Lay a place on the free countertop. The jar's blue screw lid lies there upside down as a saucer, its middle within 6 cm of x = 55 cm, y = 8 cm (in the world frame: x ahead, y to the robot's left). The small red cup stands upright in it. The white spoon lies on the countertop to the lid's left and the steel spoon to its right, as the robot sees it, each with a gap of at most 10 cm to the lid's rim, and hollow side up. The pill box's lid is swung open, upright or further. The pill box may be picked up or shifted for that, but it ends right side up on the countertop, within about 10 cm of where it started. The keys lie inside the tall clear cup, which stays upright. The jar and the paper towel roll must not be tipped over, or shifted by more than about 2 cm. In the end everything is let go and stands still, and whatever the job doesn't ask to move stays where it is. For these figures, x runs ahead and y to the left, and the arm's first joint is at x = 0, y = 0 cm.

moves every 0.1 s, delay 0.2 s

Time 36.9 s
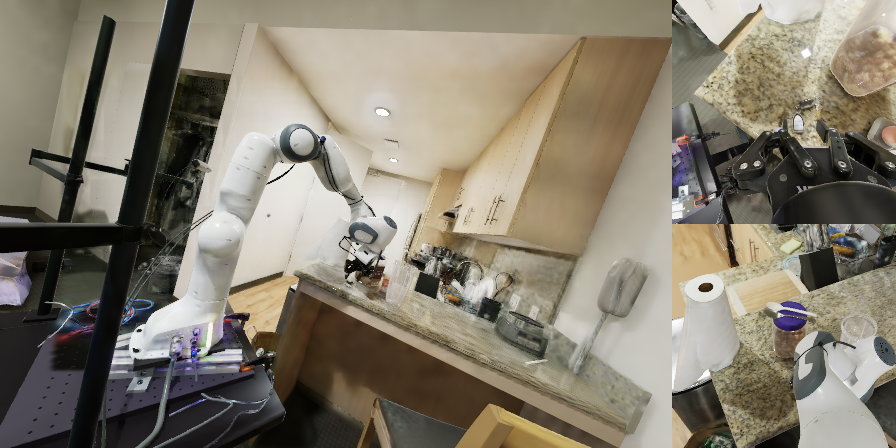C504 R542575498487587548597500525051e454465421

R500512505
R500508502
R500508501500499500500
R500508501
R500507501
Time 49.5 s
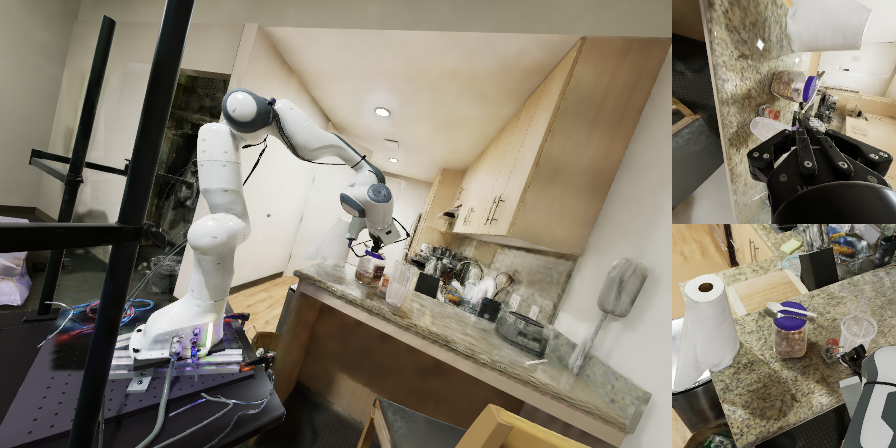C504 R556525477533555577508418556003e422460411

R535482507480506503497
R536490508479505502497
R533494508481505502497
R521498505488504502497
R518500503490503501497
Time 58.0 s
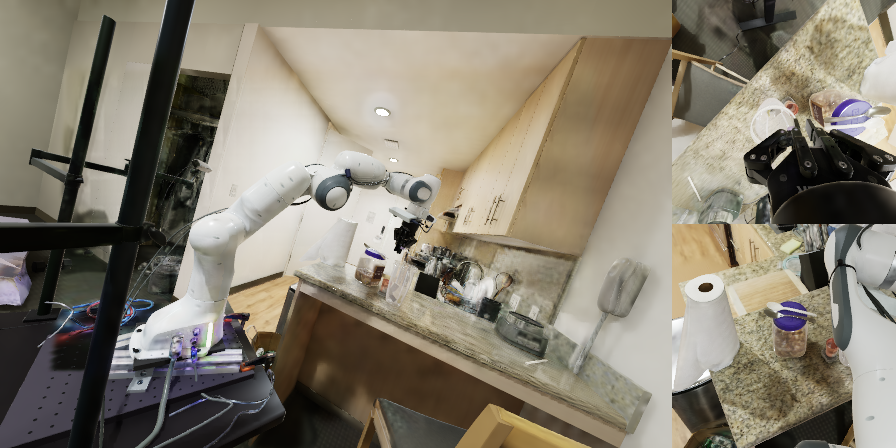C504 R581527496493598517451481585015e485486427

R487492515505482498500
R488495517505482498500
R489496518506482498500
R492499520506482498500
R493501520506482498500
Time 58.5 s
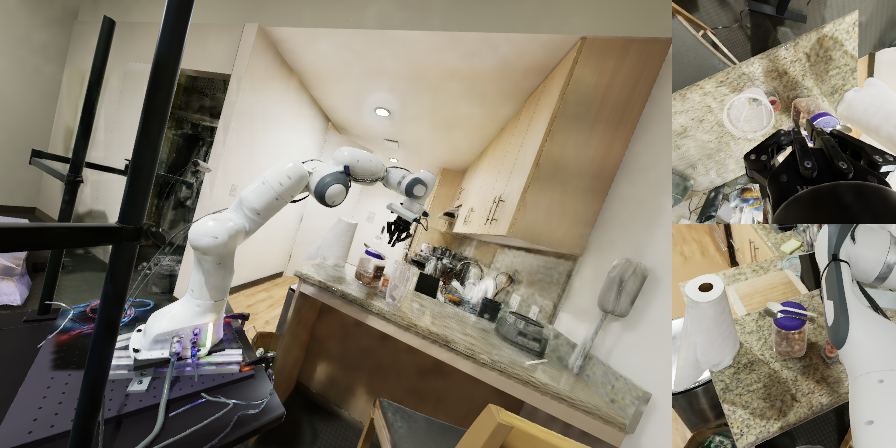C504 R574523504490597523425477562015e483484426

R494502523506482497500
R495502523506483497500
R497504523507483497500
R498506523507482497500
R500508523507483496500
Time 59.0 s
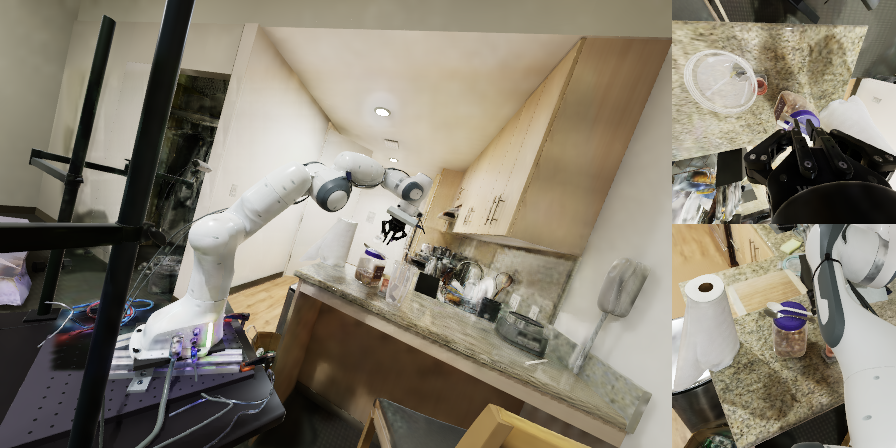C504 R570525515486594530408476531015e485487429

R499507523507483495500
R500507521507483495500
R500508519506484496500
R501504512504490497500
R500504510504491497500
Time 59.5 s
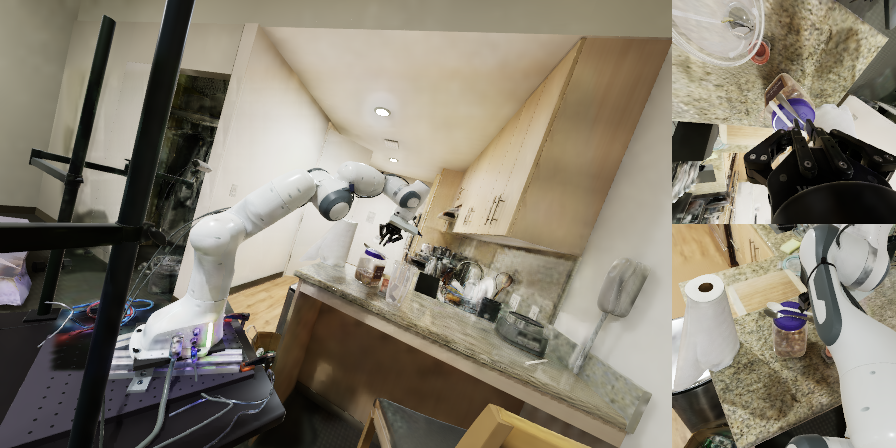C504 R570529527482591537402482498015e488492432

R500502509505488496500
R499505510504490497500
R500505509504491497500
R500503507504490497500
R500502506504491497500
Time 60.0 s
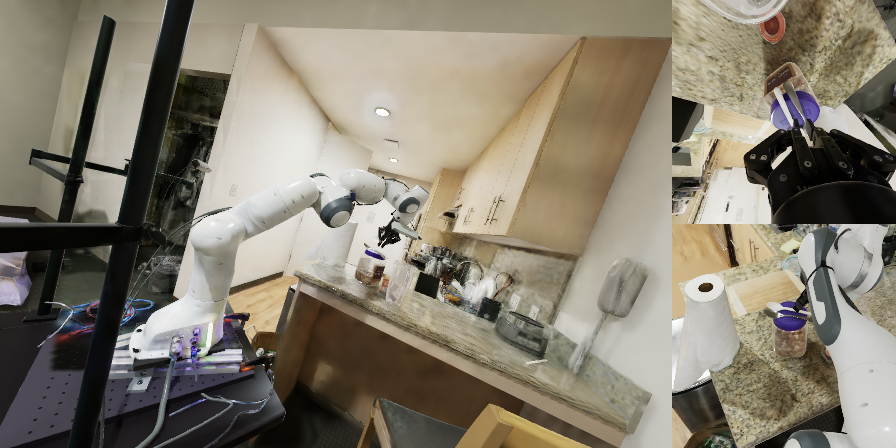C504 R570532532480589540403488478015e490496434

R500503505503493498500
R499503505505490496500
R498503505506487495500
R499504503505490497500
R499500502502496499500
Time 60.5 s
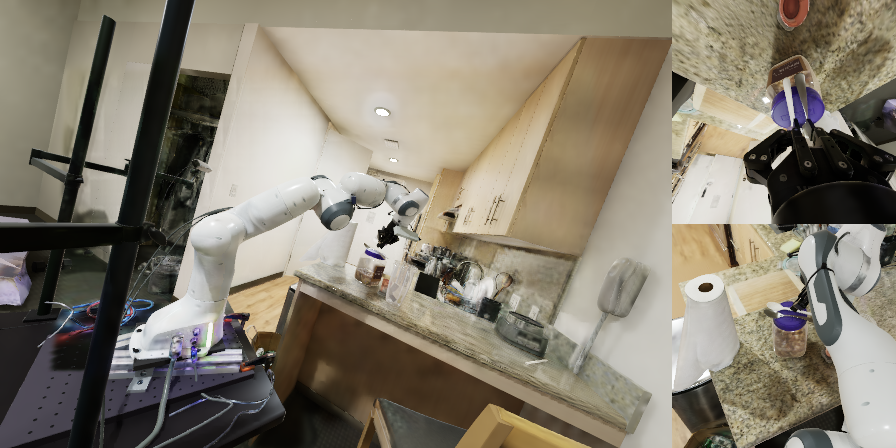C504 R570534535478588543408496461015e491498434

R499498502
R499498501
hold
hold
R494502496500492500500
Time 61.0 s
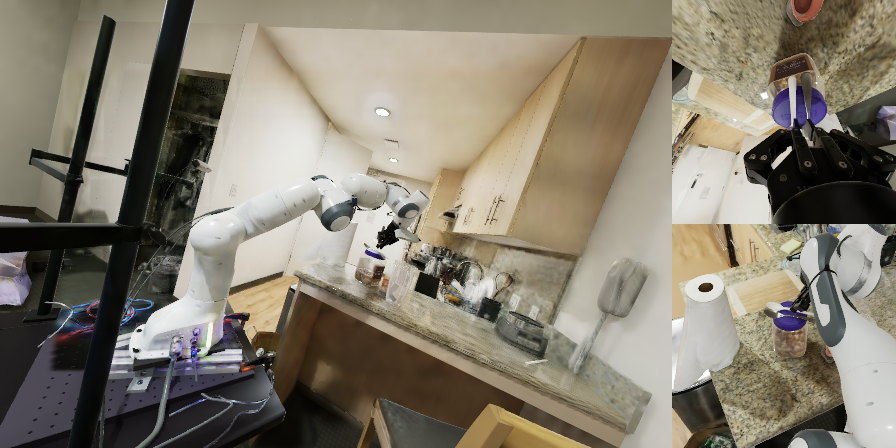C504 R570535536477587545410499456015e492498434

R489506492500485500500
R491510496500488500500
R495512502500494500500
R495511506
R497509505
R500505502500500500485
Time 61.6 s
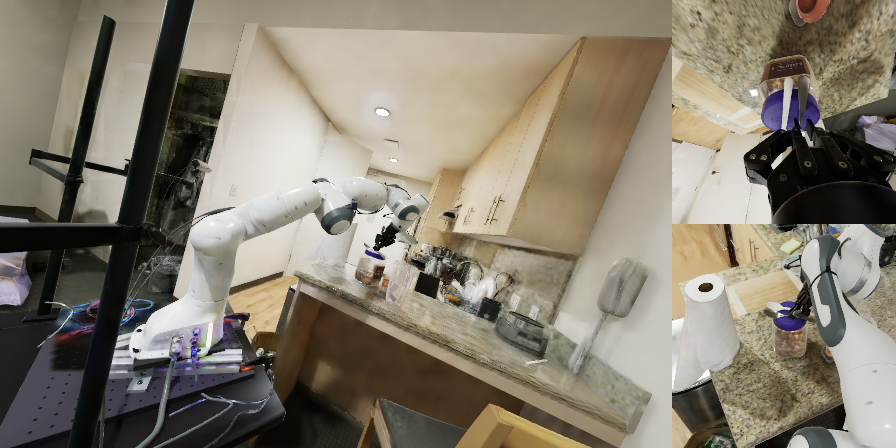C504 R566539534470587540419499442015e493500435

R500501500500500500485
R500501499500499500488
R500501500500500500495
R500501500500500500495
R500501500500500500495
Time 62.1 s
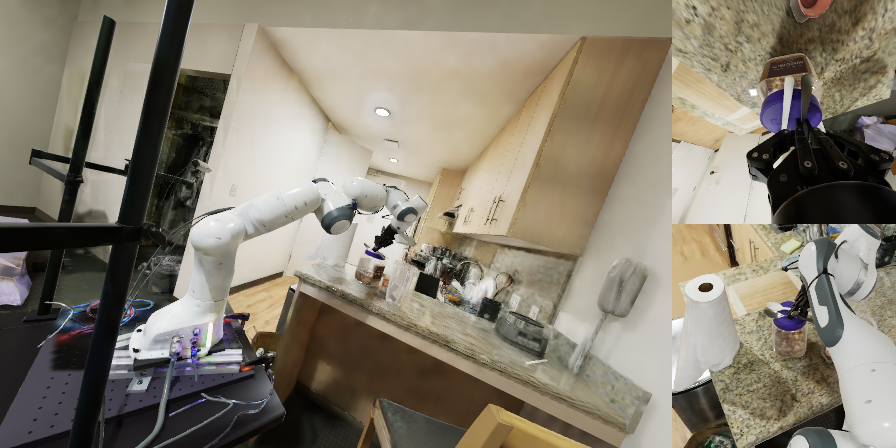C504 R565540535470587540419499441006e493500435

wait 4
R500488500
R500476500
R501478500
R500492500
R501503501e500500499
hold
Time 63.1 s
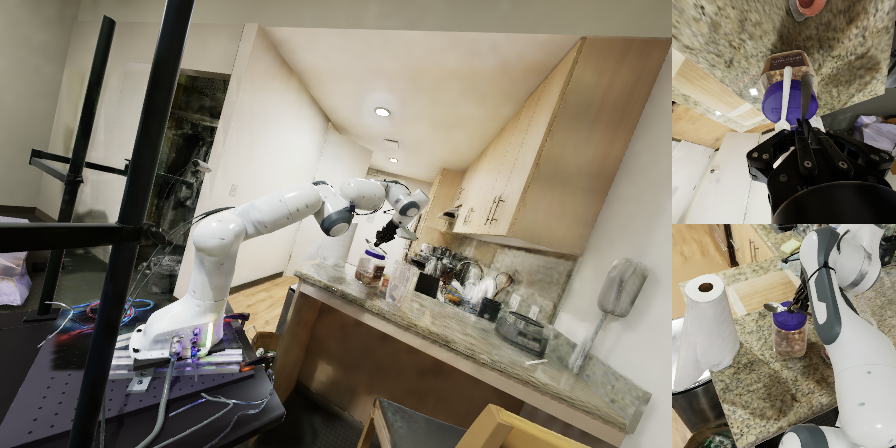C504 R565534535470587540419499441006e493503439

R499495500
R499496500
hold
hold
hold
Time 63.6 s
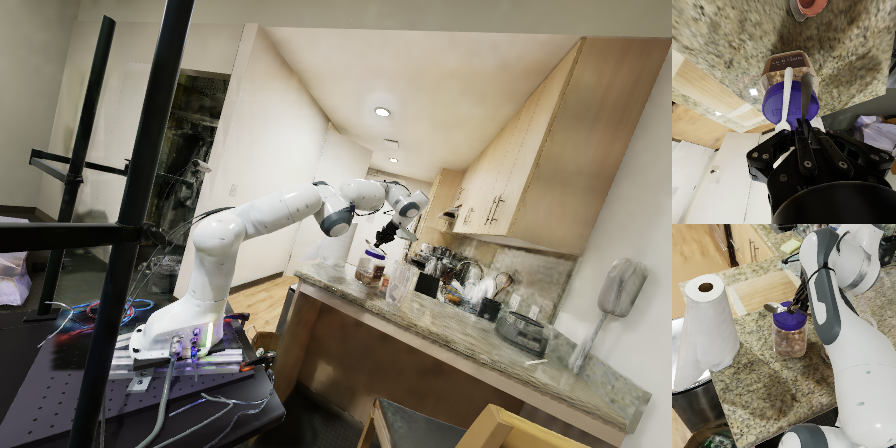C504 R565534535470587540419499441006e493502438

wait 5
R496499496498506500495
R494499495497508500495
R489499489496512499495
R483500483495517499495
R476503477494519498495
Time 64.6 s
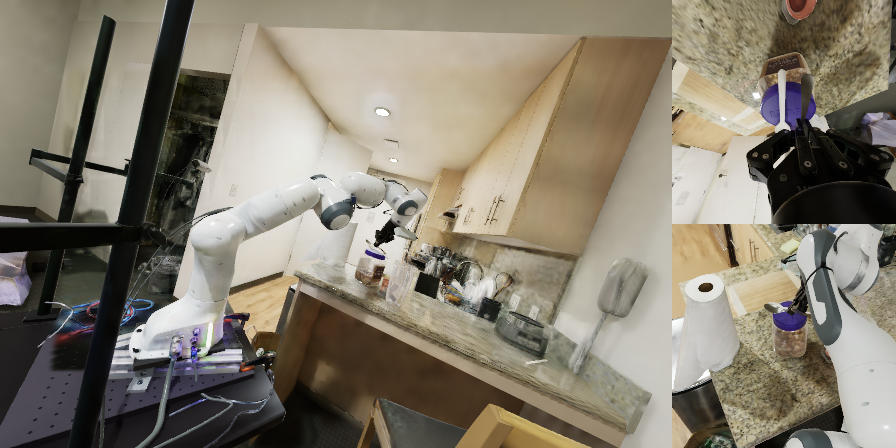C504 R564534534474588540414497449005e489495433

R471504473495518499495
R472505475497517499495
R481507481498511499495
R481510481497511499495
R478510480498514499495
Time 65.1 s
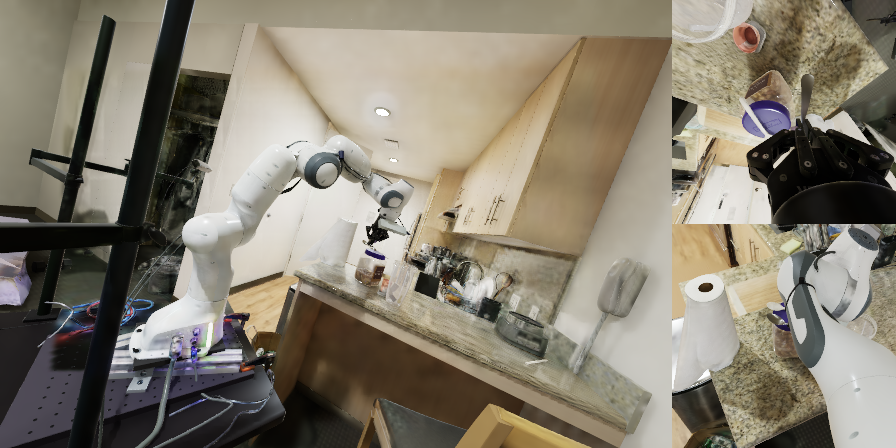C504 R553534523487591539402496478005e469472420

R480511479498513498495
R479514480498513498495
R481519482498515499495
R487519481499512499495
R486522485499512498495
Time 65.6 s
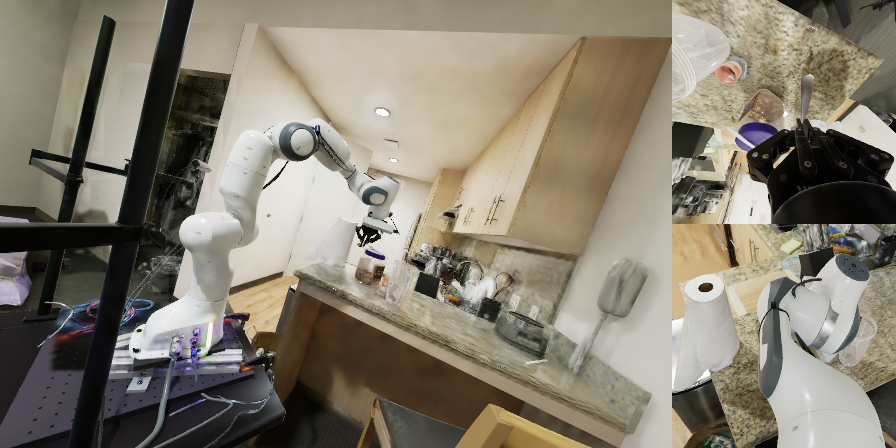C504 R544539513497593537400496502005e449463419

R488526486499515499495
R491526485498512498495
R492525490499512498495
R494528492500515499495
R495530491500512498495
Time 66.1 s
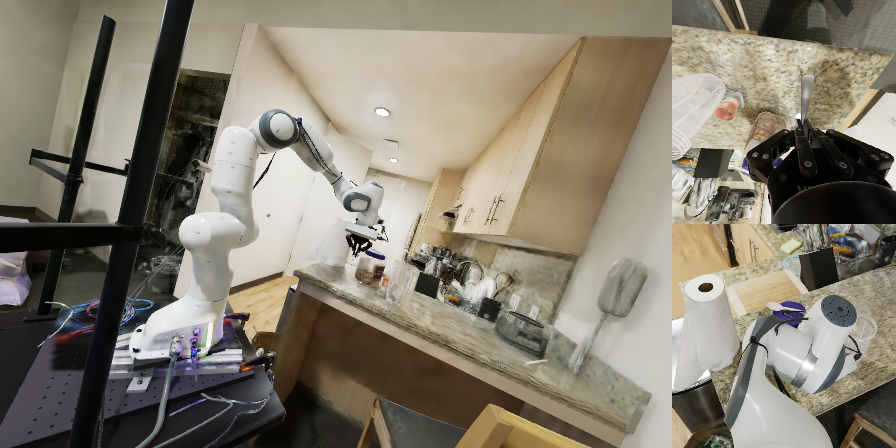C504 R538550506508593535403498526005e434461422

R497530494500512497495
R499530495500515498495
R499529494500512498495
R500528496500512498495
R502523497501513499495
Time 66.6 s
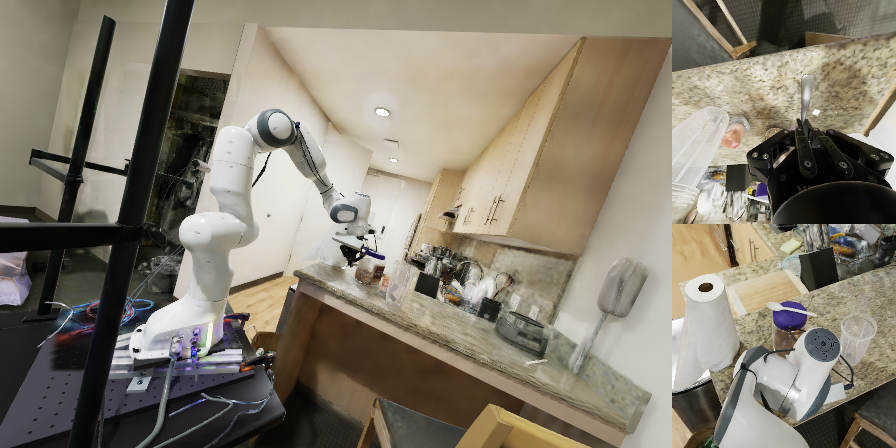C504 R537564503518593533413499549005e432461423

R500526498500512498495
R501522498501511498495
R501516498501510498495
R500514498501508498495
R500512498500507498495
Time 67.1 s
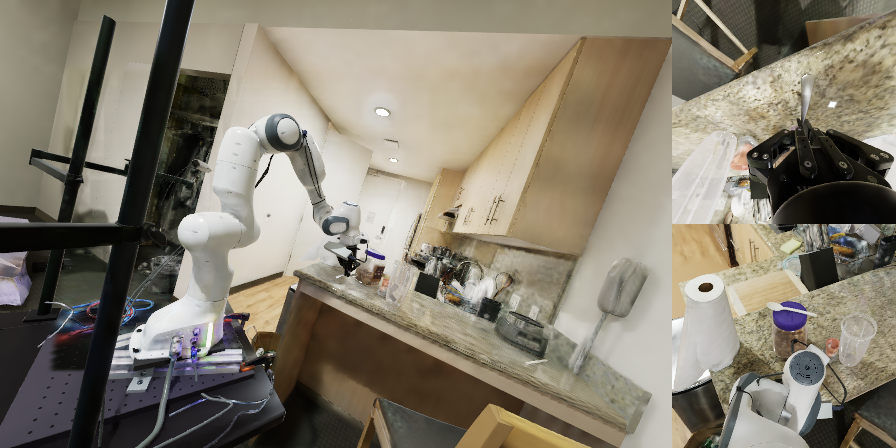C504 R537575503527591531426499567005e436462423

R499510498500505499495
R500509499
R499509499
R499509499
R499508498500501499495
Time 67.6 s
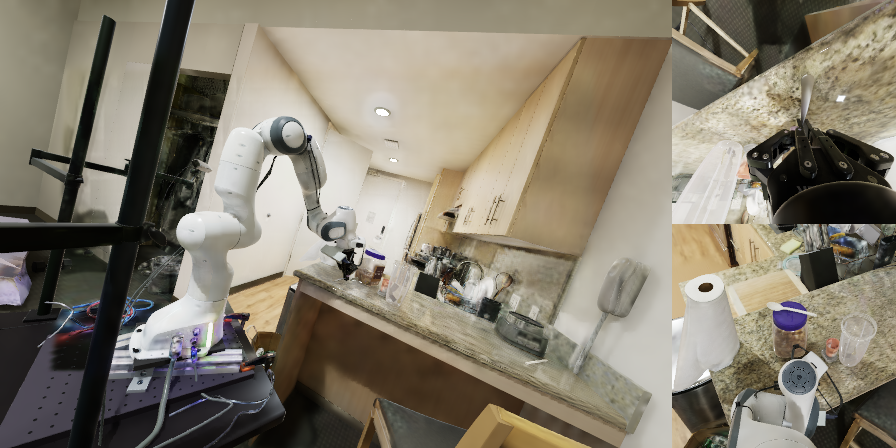C504 R537579502531591529433499574005e440462423

R499505499500501499516
R499503499500500499516
R499502499499499500515
R498502499499499500506
R498502499
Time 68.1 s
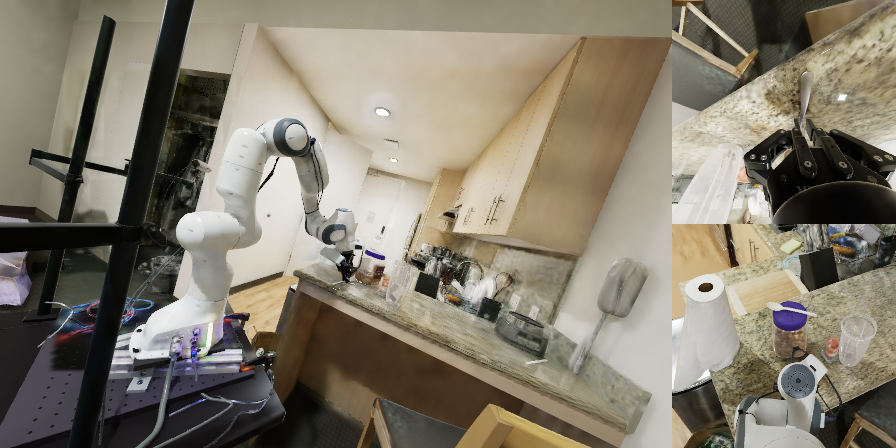C504 R538581502532590529434500575018e443462421

R499502499
R499502499
hold
hold
hold
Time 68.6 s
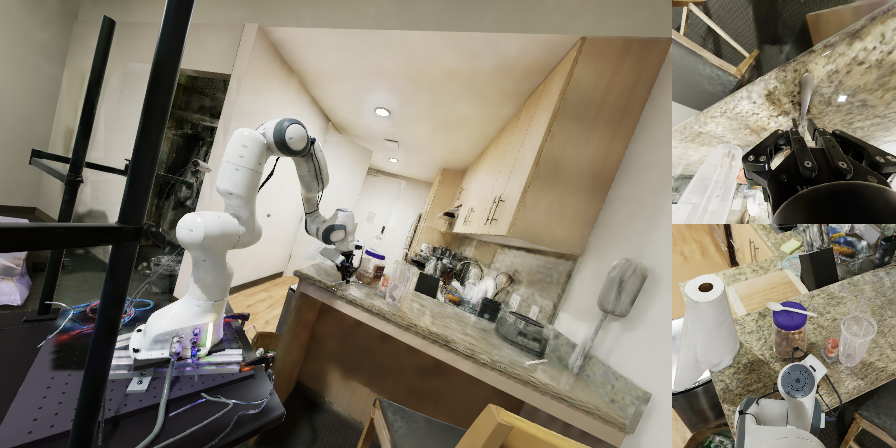C504 R537581502532590529433500574021e443462422

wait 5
R500487500
R500475500
R499468500498492501500
R498471501497484502500
R505474497499481502500
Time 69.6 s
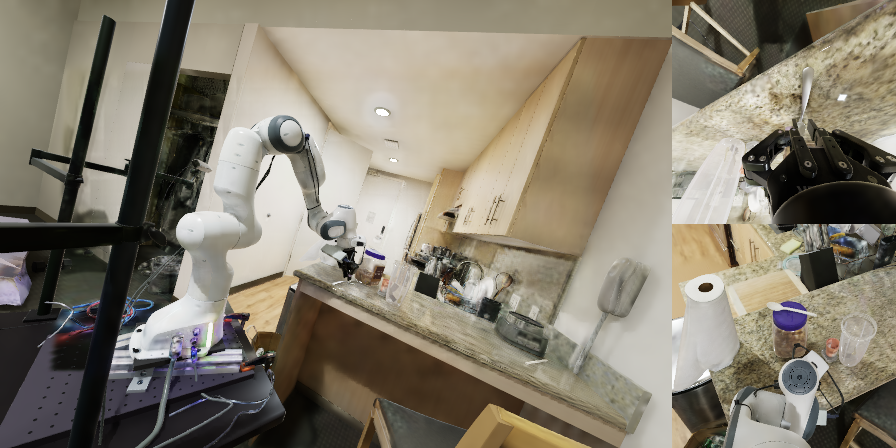C504 R537575502532590529431501573021e438462423

R508472496499481502500
R506470499499481501500
R508469499500481501500
R514472501501481501505
R517473503501481501505
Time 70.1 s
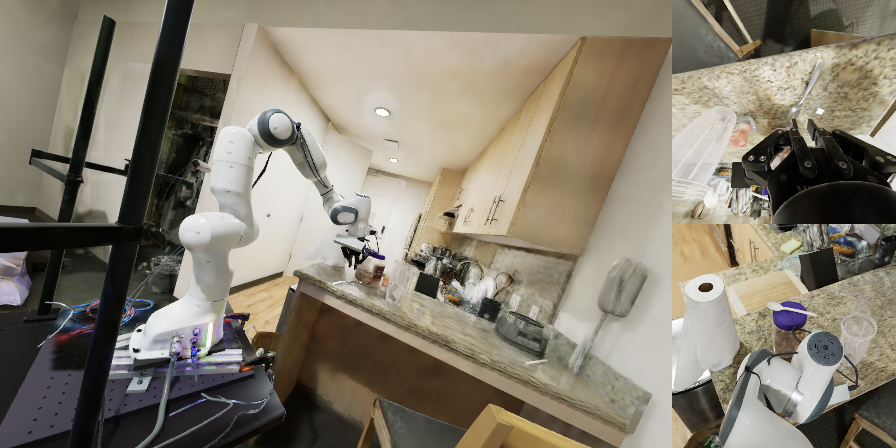C504 R541561501520592534411502546021e433461423

R523473508501480501505
R526474509501480500500
R529477512501482500500
R528481514501484500500
R522485512501488500500
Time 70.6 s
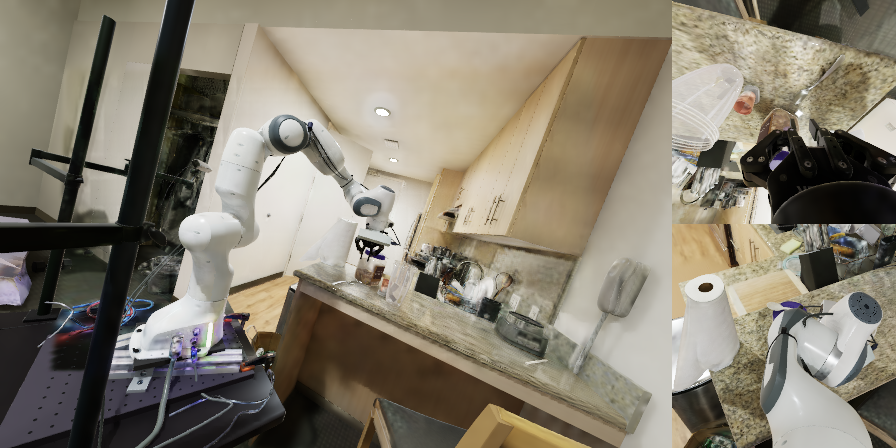C504 R552548503507592540401502512026e446463419

R522486514502488500500
R524487516502487500500
R525487517502488500500
R527490515502487500505
R523489516502486499505
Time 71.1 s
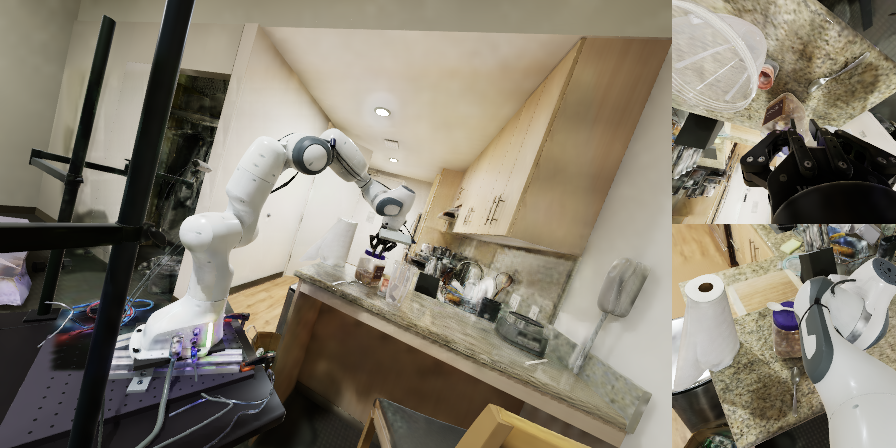C504 R565541510498590543401503489026e466470416

R521490516502488500500
R512495509501493500500
R508496508501493500500
R507495509501491499500
R510496510502491500500
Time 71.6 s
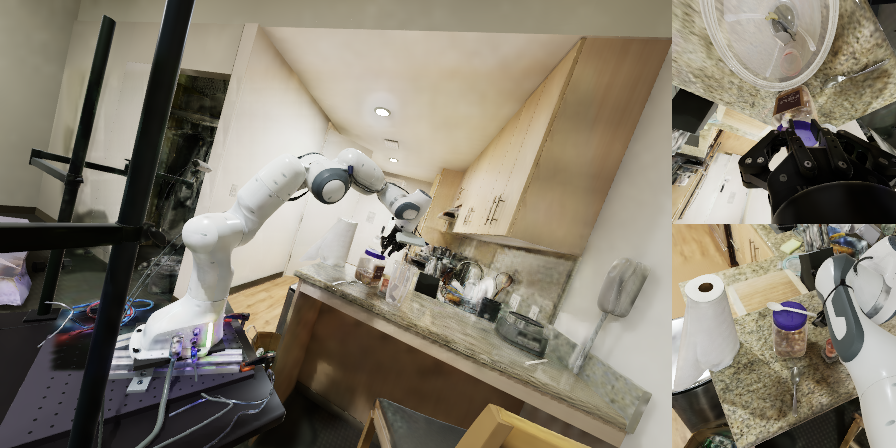C504 R576538516491589545405505471031e483482419

R509498507501493500500
R506496506501494499500
R503495506500496499500
R502499506501494500500
R502501506502491499500
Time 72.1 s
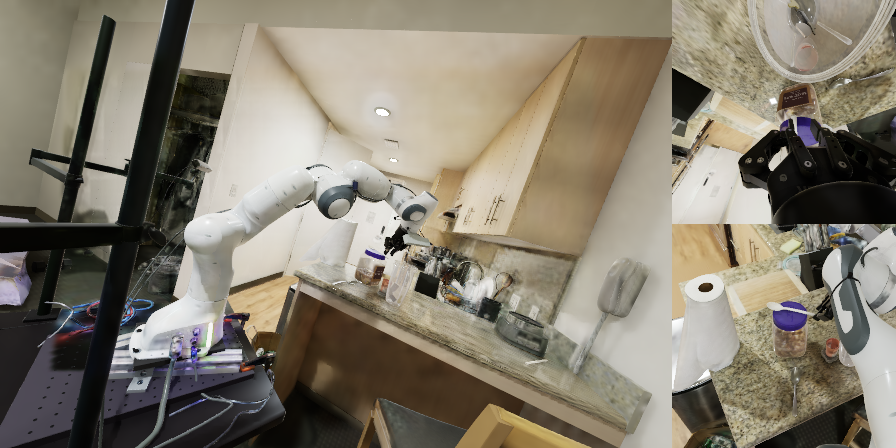C504 R580537520486588546409507460031e489490423

R504500507504489499500
R503499506503491499500
R500498504501495500500
R498498503
R497497502
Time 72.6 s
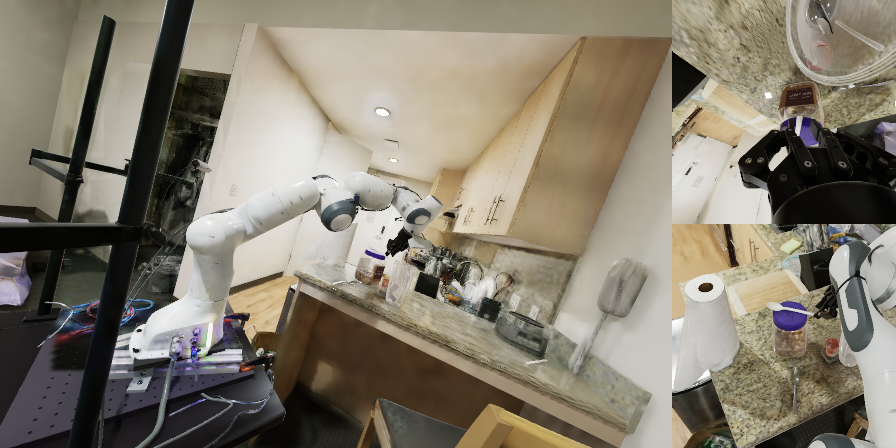C504 R582538522481586547415510448031e494497426

R498498501
R497498501
R498498501
hold
hold
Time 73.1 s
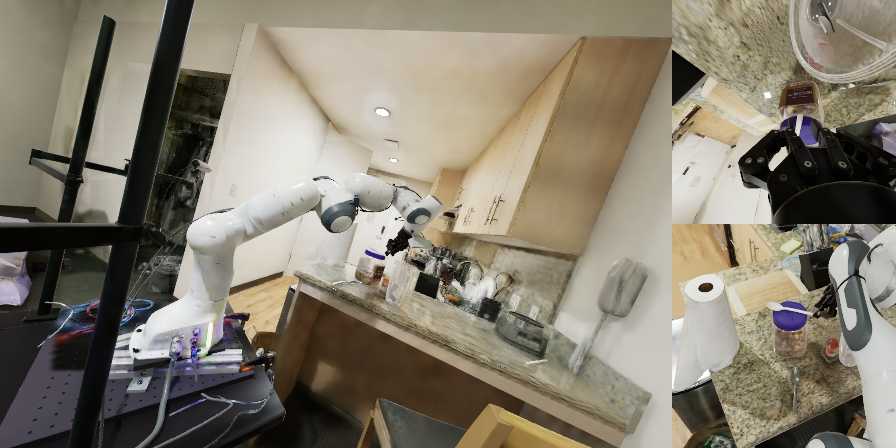C504 R582538522481586547416510447031e494498427

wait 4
R498508504
R496515508
R497517509
R498512506
R499504501500500500469
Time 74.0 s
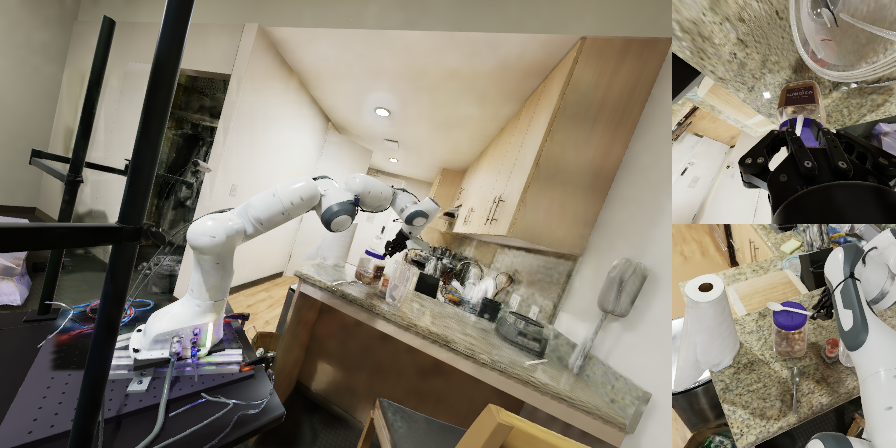C504 R580541524480586547416510447031e494498427

R499502501500500500469
R500500500501500500472
R500500500501500500481
R500500500500500500490
R500500500500500500490
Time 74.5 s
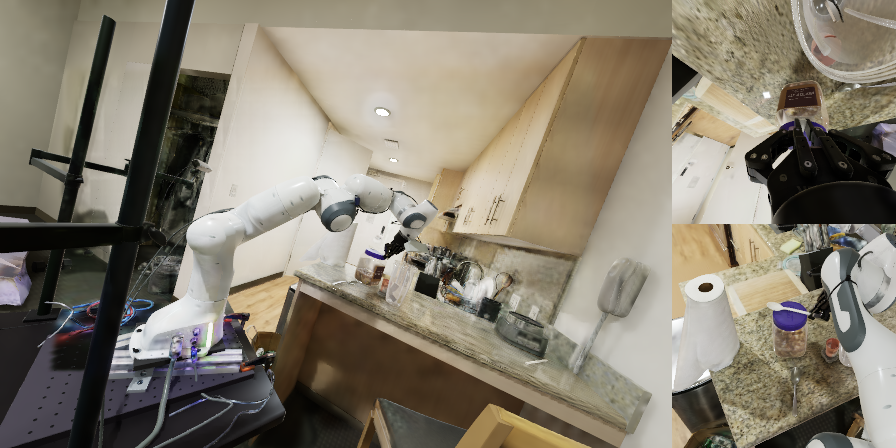C504 R580544525480586547416510447011e494497427

R500500500500500500490
hold
hold
hold
hold
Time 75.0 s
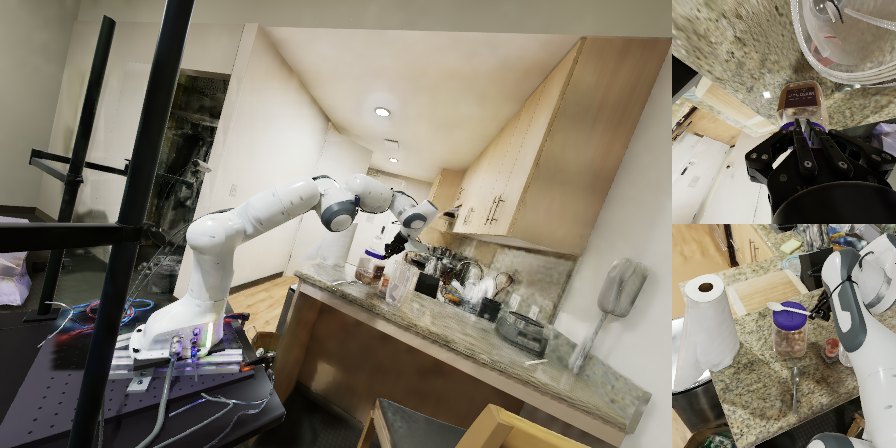C504 R580544525480586547416510447010e494497427

R500487500
R500475500
R500480500
R500495501
R501506501
hold
R500497499
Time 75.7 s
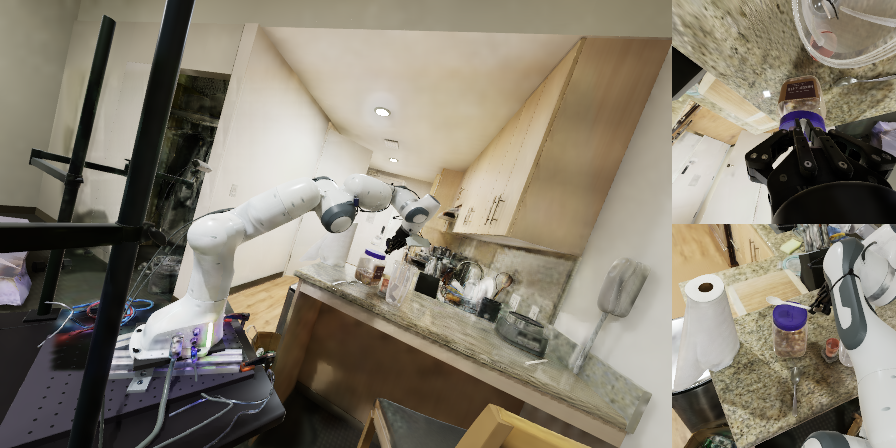C504 R580538525480586547416510447010e494498429

hold
hold
hold
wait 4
R492497498497508500490
R485494496494516500490
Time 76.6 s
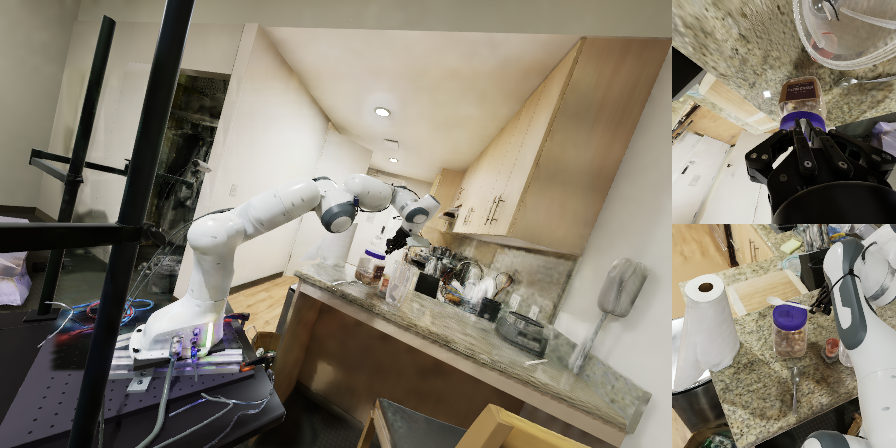C504 R580537525480586547416510447010e493497428

R472490494494518499490
R466489495495517500490
R476495496497512500490
R476496498498510500490
R472496498498512501490
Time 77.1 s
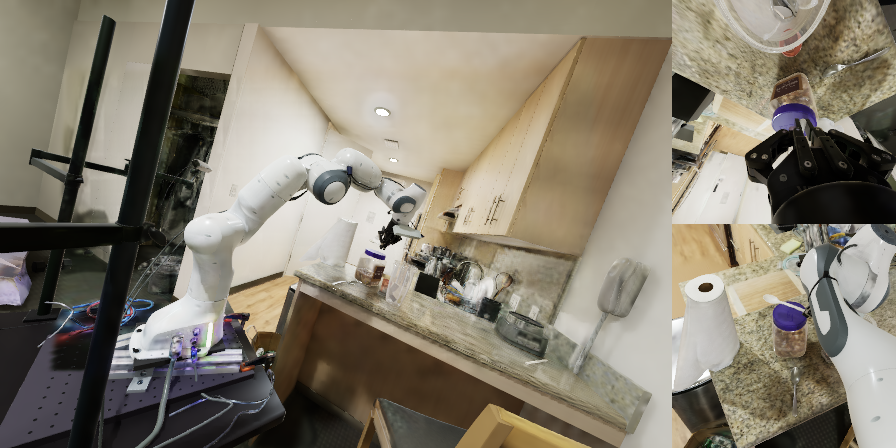C504 R570532523492590543405506470010e479480422

R464494496497513500490
R461495498497512499490
R464501498498511499490
R465505498498511499490
R476503499499508499490
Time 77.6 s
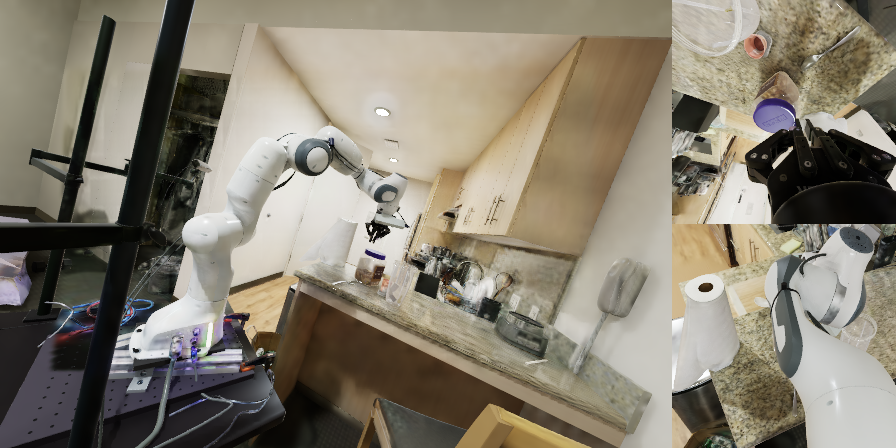C504 R554529523500592540401504490010e461468420

R475505499499508499490
R473510498499510500490
R465514498498511499490
R474508499499507499490
R478511498499506499490
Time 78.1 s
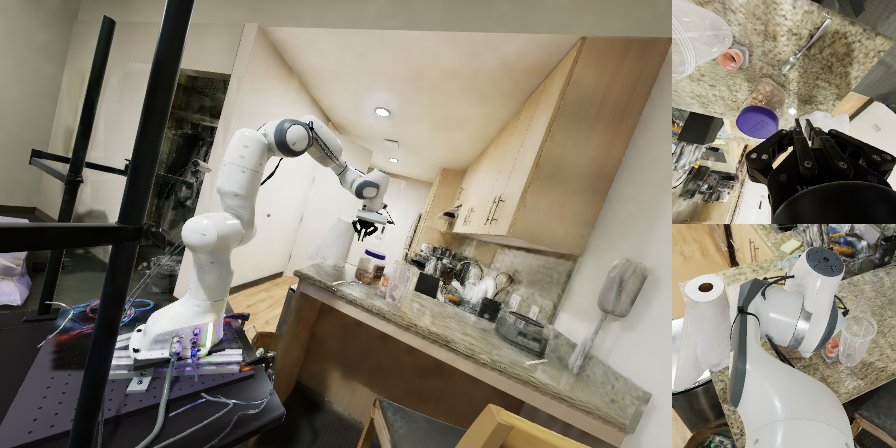C504 R539532522507592538400505507010e443462421

R477517498500508500490
R468521499499510499490
R475514500499507498490
R481516498499507499490
R480521498500508500490
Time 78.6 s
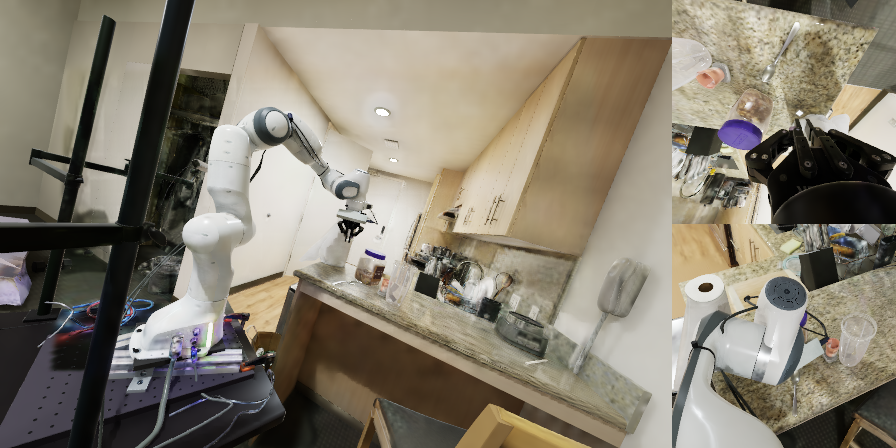C504 R525538522513593535402506521010e426461423

R472527498499509498490
R478517499499506498490
R482519498500506499490e486502498
R483523499500508500490
R476531499500509498490
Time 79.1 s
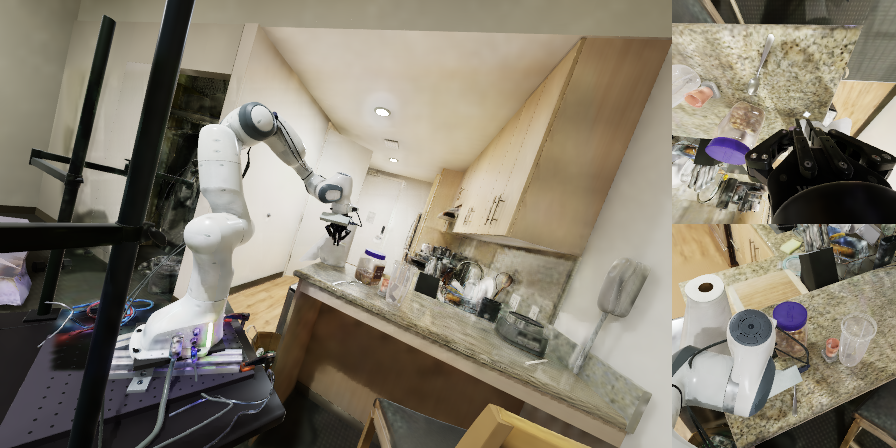C504 R514546522519593532406507533010e414463424

R482520499499507497490
R485520497500507498490
R484525498500508499490
R479533498500509498490
R485522498500507498490
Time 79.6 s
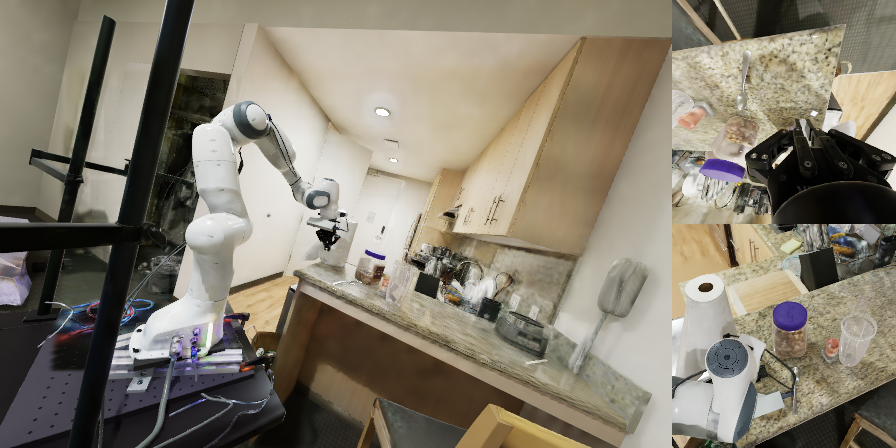C504 R505557522524592530411508546010e408464424

R488521498500508498490
R488525498500510499490
R484530498500510498490
R488521498500508497490
R494516497500508498490
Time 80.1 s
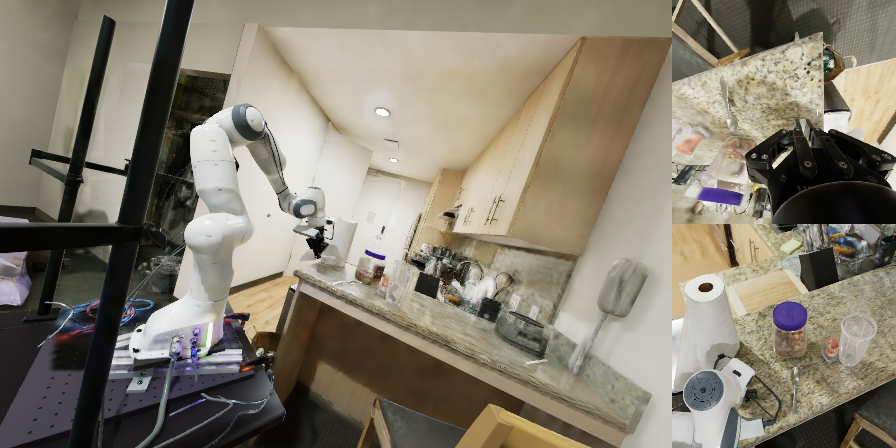C504 R496570522530592527420509559010e403466426

R496516498501509498490e496504508
R497516498501508498490e496504508
R497513498500506498490
R499510498499505499490
R500506498500504498490
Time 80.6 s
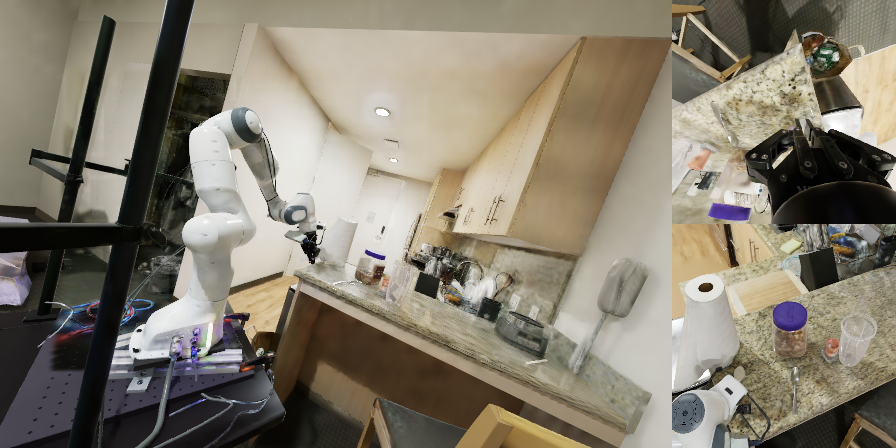C504 R492578522536590524429509570010e399468430

R500508498
R500509497
R501510497
R501508499
R501506499499500500514
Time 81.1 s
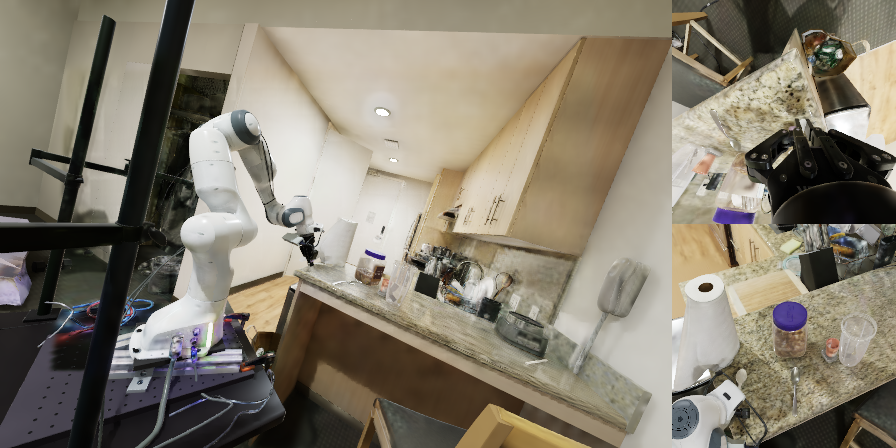C504 R491581522538590522433510573010e398470432

R500504499499500500511
R500502499499500500511
R501502498
R501502497
R500502498
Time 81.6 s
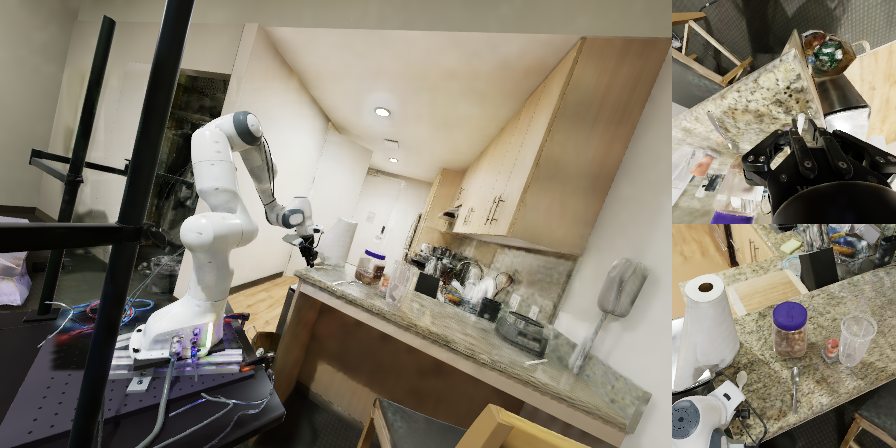C504 R491582522538590522433510573021e399470433

hold
hold
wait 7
R500487500
R500474500
R505463503500492496500
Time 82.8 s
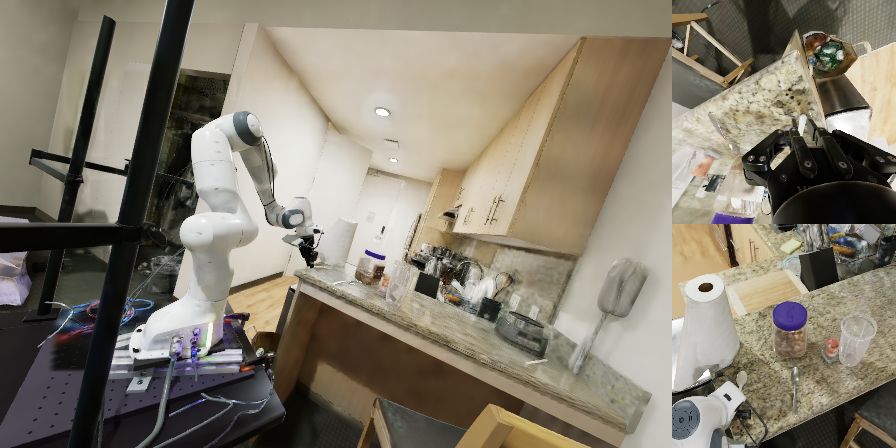C504 R492582521538590522433511573021e398469433

R511463504499484493500
R527464505499482492495
R536463509499483492495
R543464515499484492492
R545468515498485492500
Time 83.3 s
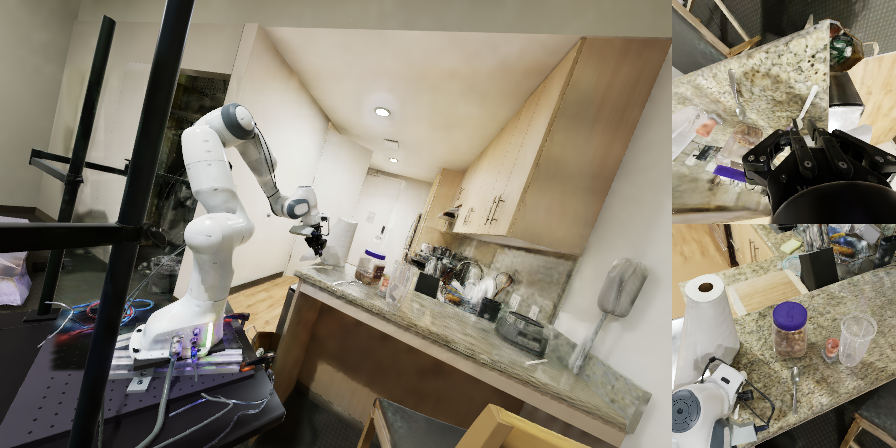C504 R499564524543585529421521558018e397468427

R539475513499488493492
R533481511499491495500
R528485510499492495500
R520488508499494497500
R522489508500494497500
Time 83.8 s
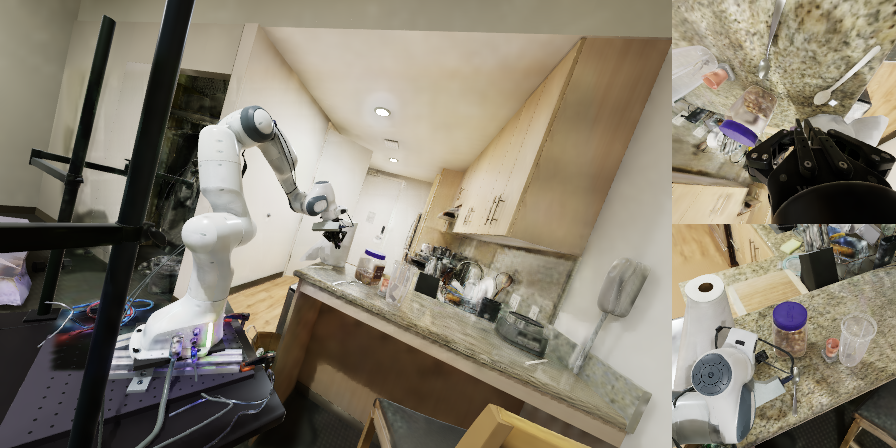C504 R520549530547580537414533538008e412464428

R526488509499493495500
R533485511499492494500
R524491509499494497500
R523491509499494496492
R525490511498492494492
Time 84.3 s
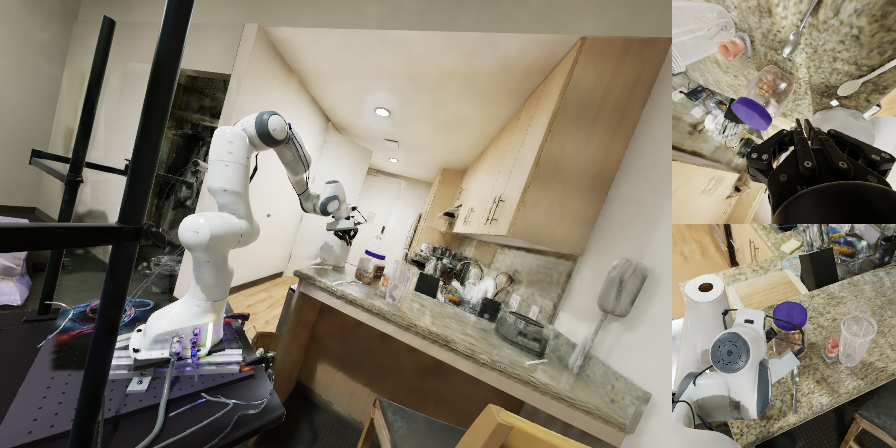C504 R533542534549576542413541527008e425462428

R532489512499491494494
R522493507500495497500
R513495504501497498500
R514496507499494495500
R522495510498492493500e538509489
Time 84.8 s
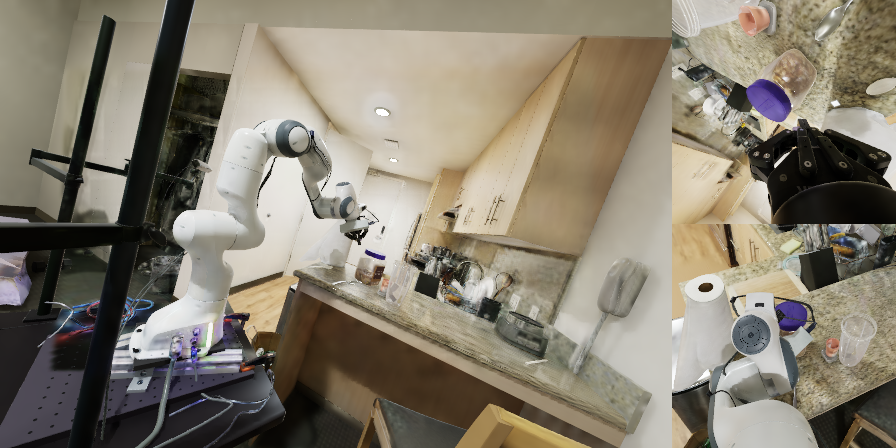C504 R545538538551573546415549517000e444463422

R528497507498493493500
R519497506498495495500
R511499506498494494500
R511504505498493493500
R510506504500494495500
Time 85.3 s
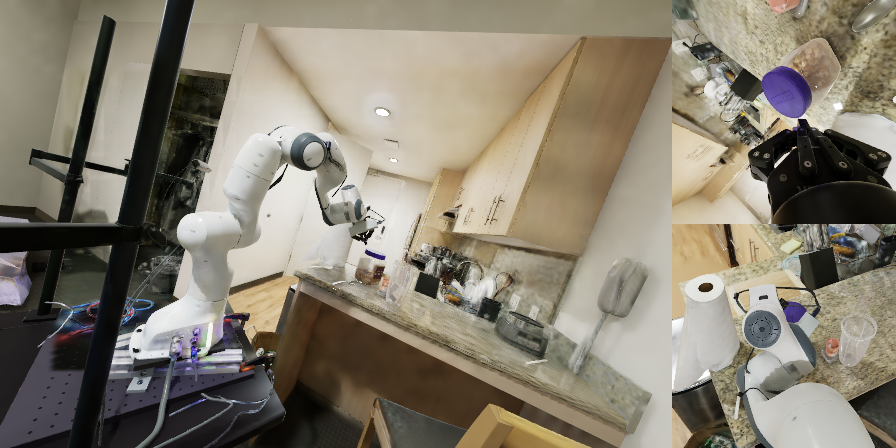C504 R554536542553568550420559505000e457466418

R507506503500497497500
R505505502499498497500
R504506503499498498500
R504507501
R503508500
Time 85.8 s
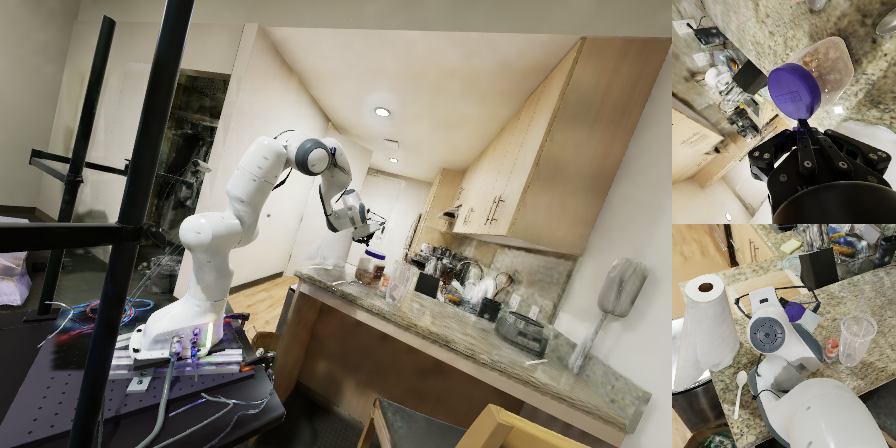C504 R557538543555565553425566497000e462468419

R500508501
R500505501
R500505500
R500504499
R500504499
